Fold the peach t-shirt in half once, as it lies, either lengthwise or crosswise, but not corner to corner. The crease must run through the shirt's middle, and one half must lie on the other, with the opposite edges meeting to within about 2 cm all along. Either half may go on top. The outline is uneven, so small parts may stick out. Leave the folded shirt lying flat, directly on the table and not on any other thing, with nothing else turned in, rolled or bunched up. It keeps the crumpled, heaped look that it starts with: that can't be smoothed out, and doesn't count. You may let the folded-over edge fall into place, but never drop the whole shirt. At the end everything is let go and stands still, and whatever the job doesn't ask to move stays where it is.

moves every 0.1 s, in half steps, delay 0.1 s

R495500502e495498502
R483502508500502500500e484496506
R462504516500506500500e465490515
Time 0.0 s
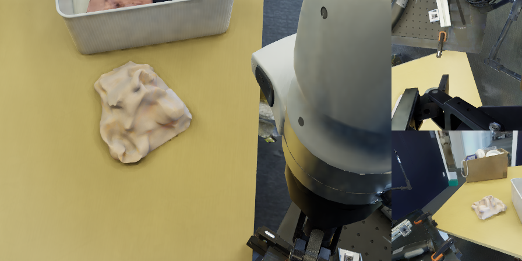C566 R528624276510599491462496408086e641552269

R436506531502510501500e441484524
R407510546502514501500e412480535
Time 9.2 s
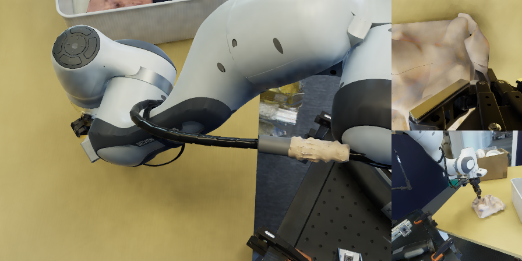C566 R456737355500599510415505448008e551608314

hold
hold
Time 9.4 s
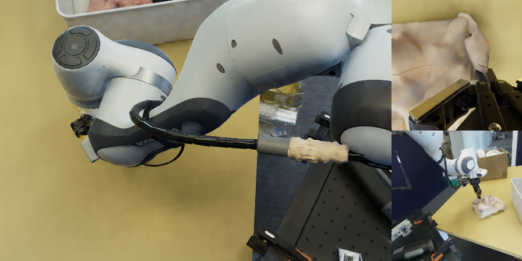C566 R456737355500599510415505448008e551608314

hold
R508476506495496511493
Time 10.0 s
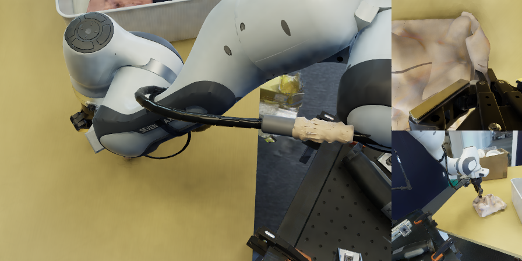C566 R455734358491600504416495446008e554606319

R599436549467484529493
R583454530477488522493
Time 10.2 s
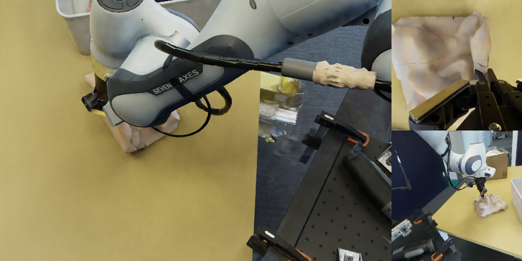C566 R460730363484599494419484444008e561602327

R579478524479488521493
R574496520479488521493
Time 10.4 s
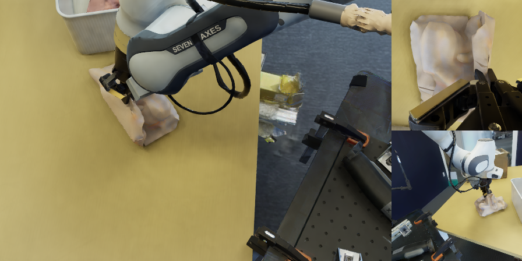C566 R466727369479597487421475444008e569599335

R562502513483488519493
R562518519489492515493
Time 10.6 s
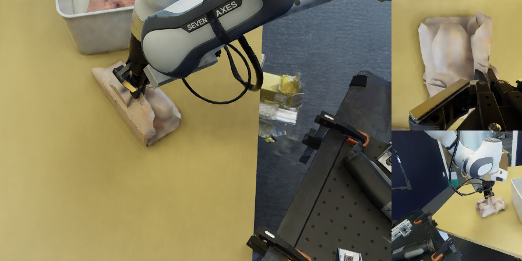C566 R471727371475595481424469444008e574599339

R555530520496494509493
R544534513499494506493
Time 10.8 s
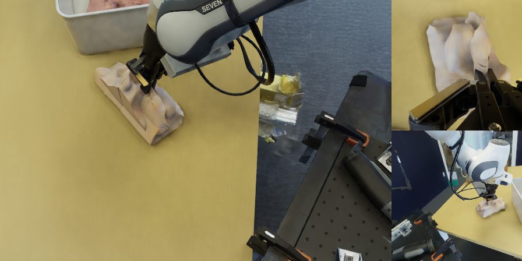C566 R476728374473594477425465444008e579600343

R533534508500496504493
R524530504502496505493
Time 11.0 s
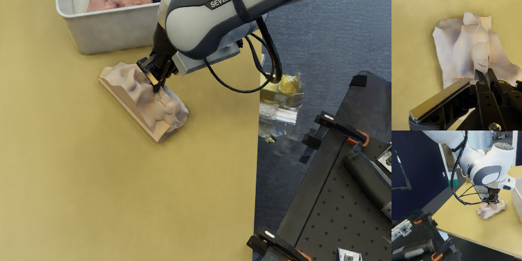C566 R479731376473593476426464443008e581601345

R518526504
R515522505
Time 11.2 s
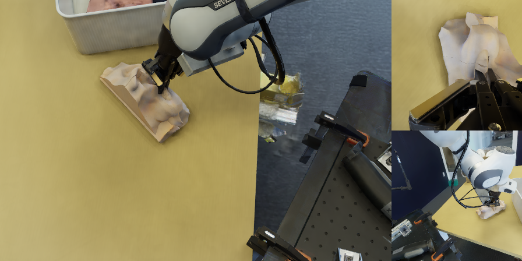C566 R481734377472593476426463443008e581603346

R514520502
R511522500
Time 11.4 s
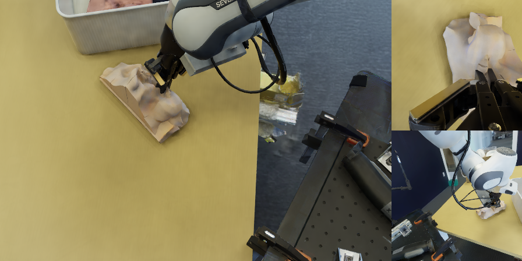C566 R482734378472593476427463443008e582603346

R509526500
R510530498
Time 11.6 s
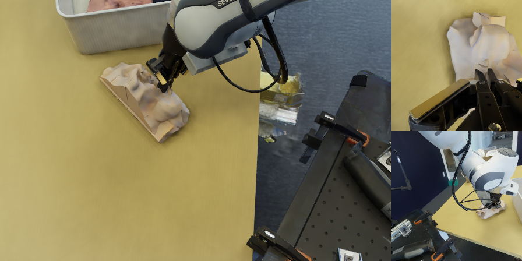C566 R483735378472593476427463443008e582603347

R510532498
R508528497
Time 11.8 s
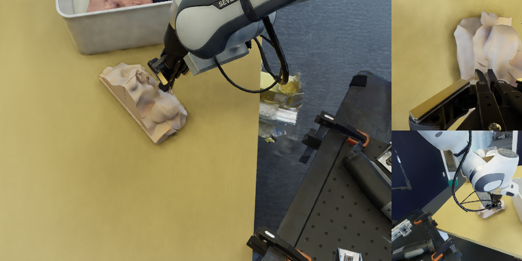C566 R483736378472593476427463443008e582604347

R506522496
R504518495
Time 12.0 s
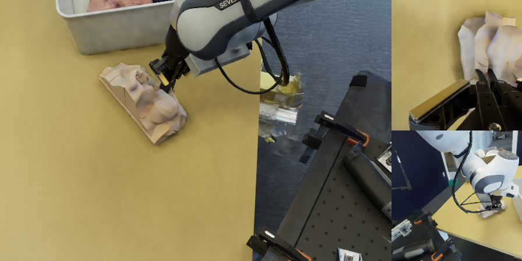C566 R484737379472593476427463443008e582605347

R502516495
R502514495
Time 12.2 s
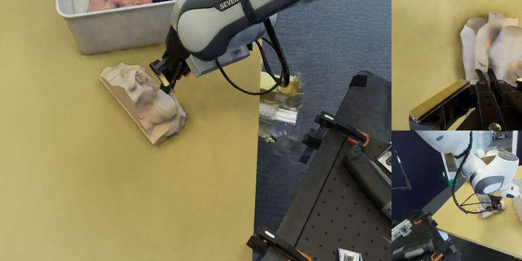C566 R484738378471593476427463443008e582605348

R503506497
R502496501
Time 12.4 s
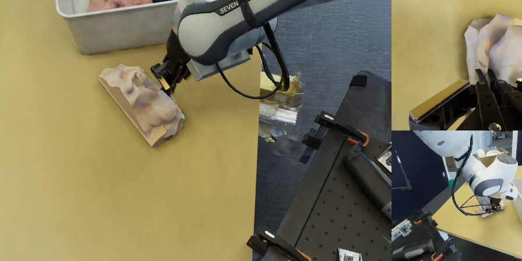C566 R484740378471593476427462443008e582607348

R503488503
R503486503
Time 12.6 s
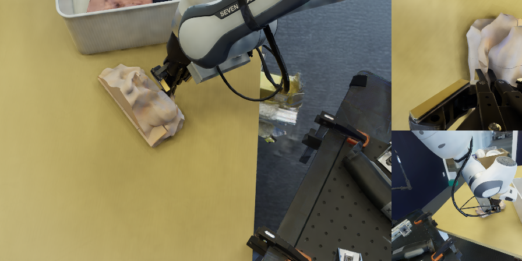C566 R484741378471593476428462442008e582607348

R504486502
R504486502
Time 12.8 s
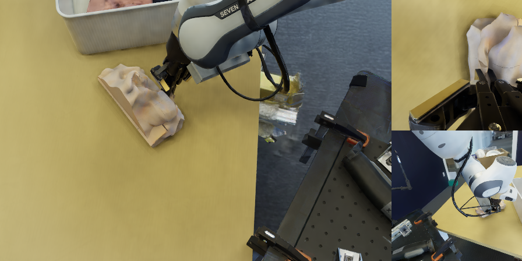C566 R484741378470593477428462442008e582607348

R504488500
R505492498
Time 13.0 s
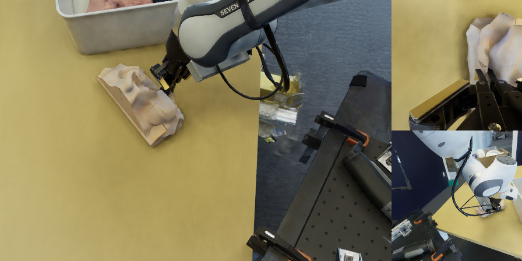C566 R483740378470593477428462442008e582607348

R506498496
R506500496
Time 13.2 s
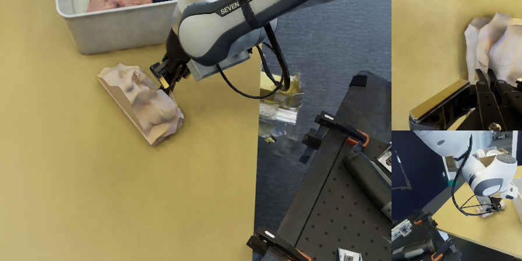C566 R483739379470593477428463441008e582606348

R504502495
R503502497
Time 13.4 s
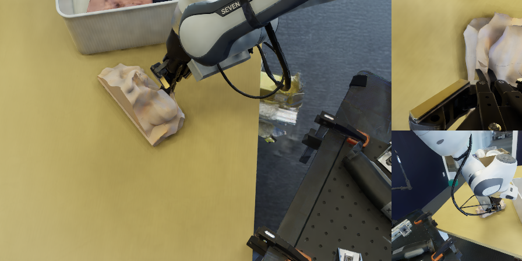C566 R484739378470593477428463441008e583606348

hold
hold
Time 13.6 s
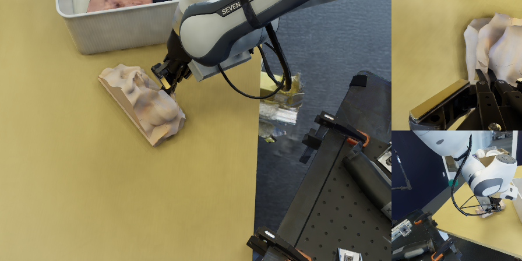C566 R484739378470593477428463442008e583606348

hold
hold
R500498500498500499527
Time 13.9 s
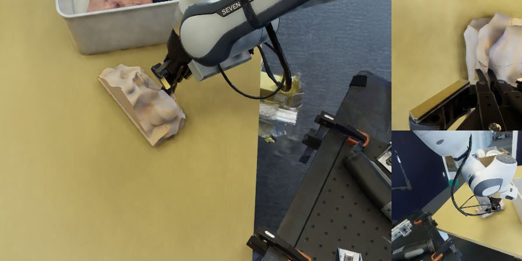C566 R484739378471593477428463442008e583606348

R500498500498500499527
R500490500501500498531
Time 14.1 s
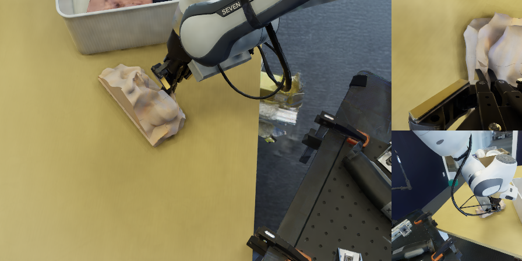C566 R484739378471593477428463442013e583606348

R500484500502500496522
R499462497506500492535
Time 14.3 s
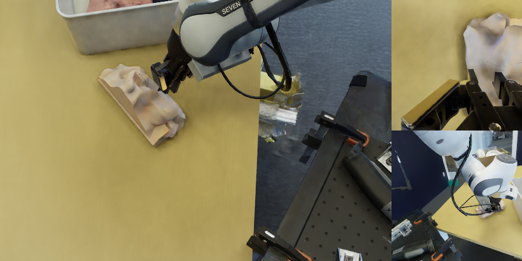C566 R484739378471593477427463442030e583605348

R500442496510500487527
R499414487516500479540
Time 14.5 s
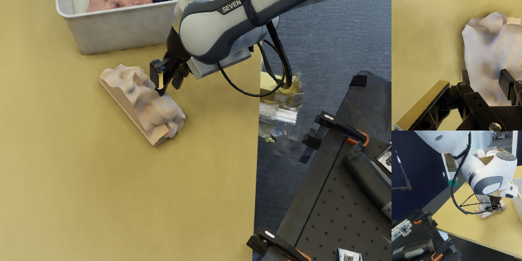C566 R484737378472593478427464442046e583603347

R503392479521498472536
R505378469525498469528
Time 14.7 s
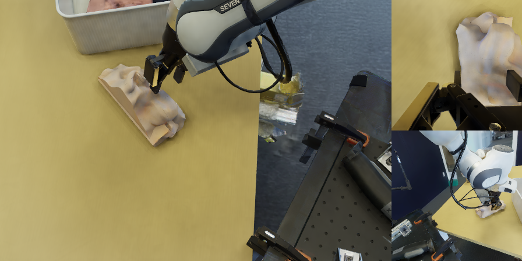C566 R483731378475595480425468441063e581599344

R505372460527500468520
R508376449526500470511
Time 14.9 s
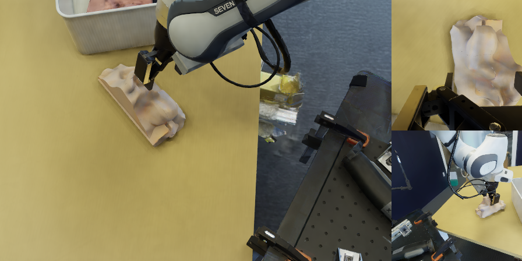C566 R482722375482597485424477439080e579591338

R510384439526500470500
R510406439522500475500
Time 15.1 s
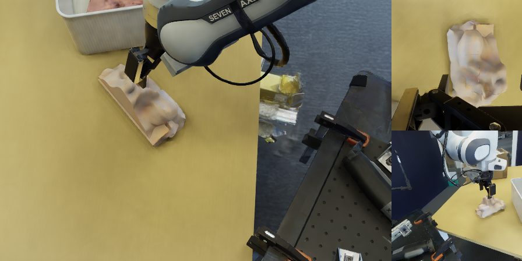C566 R482713371490599491423487438086e578584331

R508426442517500481500
R506450457509500489500
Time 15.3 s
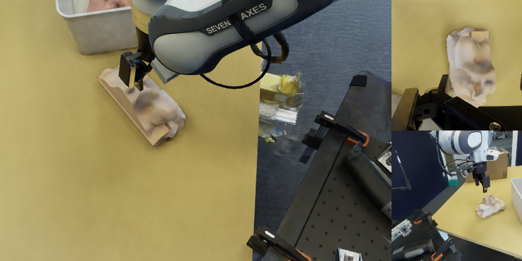C566 R482705366496600496422495438086e577578324

R504470471505500494500
R505486489
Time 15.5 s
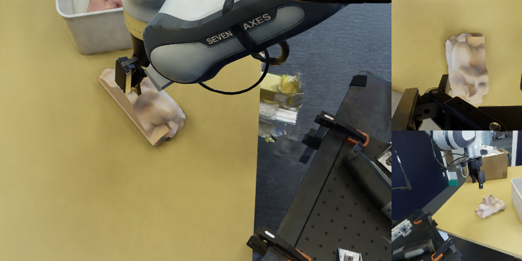C566 R482700362499600499422498438086e577575320

R502498496
hold
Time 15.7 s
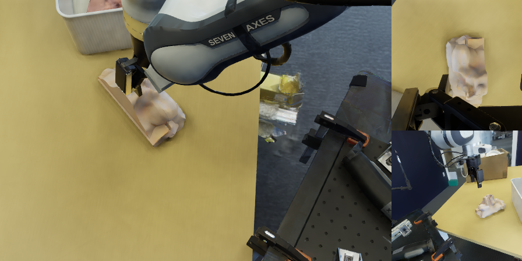C566 R483699361500600499421499438086e578574319

R496502498
R494502499
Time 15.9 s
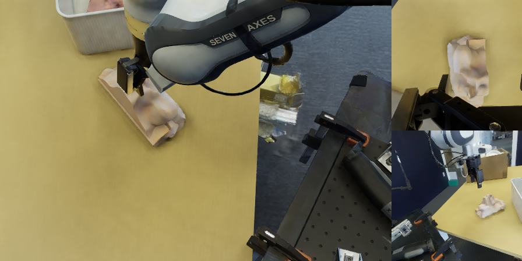C566 R484699361500600499421499439086e578573319

R492500499
R492500499
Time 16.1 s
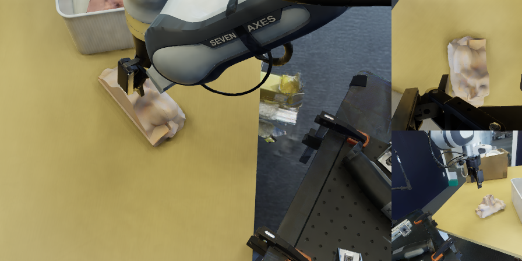C566 R484699361500600499421500439086e578573319

R491498500
R493498501
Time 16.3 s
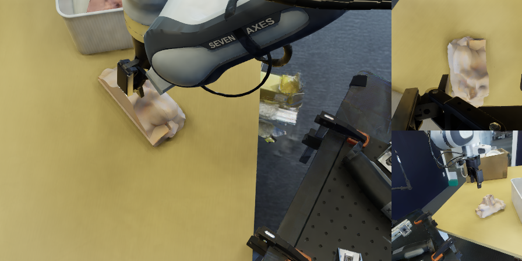C566 R484700361501600499421500438086e578573319

R494498504
R496500505
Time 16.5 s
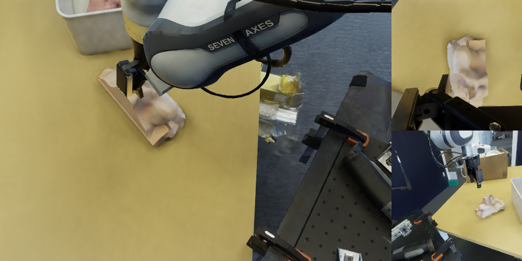C566 R483699360501600500422500438086e577573318

R496500505
R495502502
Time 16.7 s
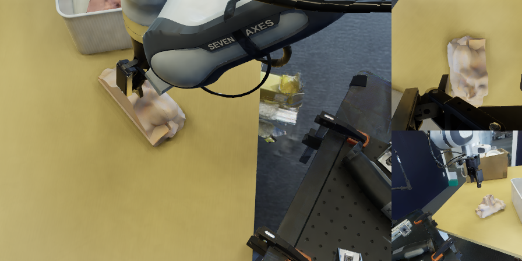C566 R483699361501600500422500438086e577573318

R496502500
R496502500
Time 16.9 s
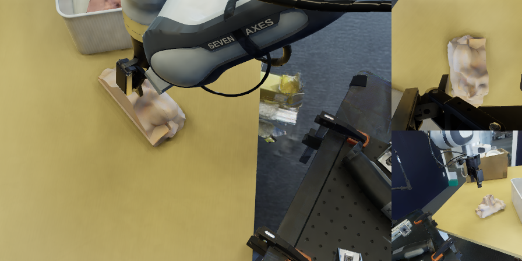C566 R483699361500600500422500438086e577573318

R496504500
R496504498
R496504498
R496504498
R496504498
R498504499
R498504499
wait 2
